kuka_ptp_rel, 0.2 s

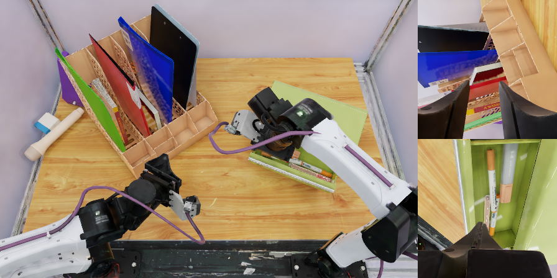R joints 38 85 85 -72 8 -31, 251 -164 206, 32 7 -95, 89 -37 27, 0. L joints -63 41 25 -8 -29 73, 219 129 194, 80 -49 -35, -35 10 -93, 35. Camera -167 7 972, 51 1 -86, 2 -100 -1

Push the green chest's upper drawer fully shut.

R: PTP_REL {A1 6.00, A2 -11.19, A3 -13.16, A4 6.99, A5 6.87, A6 3.38}
L: GRIP(34.2)
